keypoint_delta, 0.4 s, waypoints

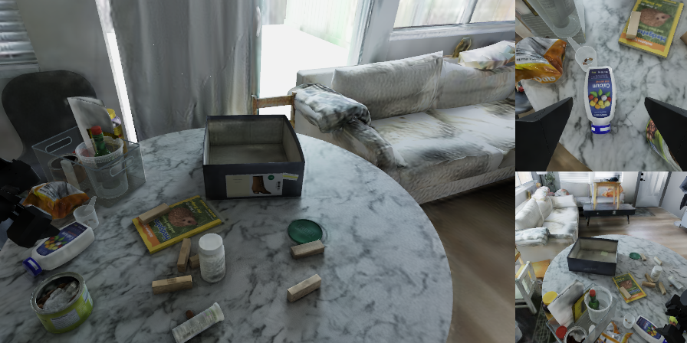R -420 446 468, 25 84 49, 86 5 -51, 86. Camera 565, 1 56 83, 100 -2 0

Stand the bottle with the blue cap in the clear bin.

R463552479496514481498506484
